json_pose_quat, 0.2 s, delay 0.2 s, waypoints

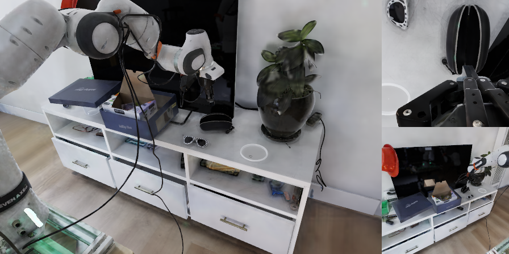R 793 -184 173, 23 -5 -97, 88 43 19, 0. Camera -140 -647 722, 71 45 -54, 49 -87 -7
{"arm": {"position": [0.793, -0.184, 0.173], "rotation": [0.113, 0.532, 0.838, 0.043], "gripper": 0.000}}

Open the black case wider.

{"arm": {"position": [0.804, -0.181, 0.135], "rotation": [0.159, 0.531, 0.830, 0.063]}}
